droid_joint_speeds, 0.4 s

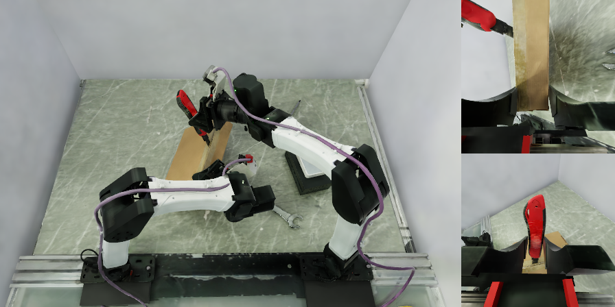R joints 39 102 80 3 -28 4, 361 87 251, 37 89 -27, 88 -43 -21, 34. L joints -74 109 80 -70 -61 -44, 216 63 139, 81 32 -49, -17 -67 -72, 62. Camera -189 2 958, 52 -1 -85, -1 -100 1

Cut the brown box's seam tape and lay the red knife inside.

[0.02, 0.03, 0.10, -0.02, -0.01, -0.01, 1.00, 0.00, 0.00, 0.00, 0.00, 0.00, 0.00, 0.50]
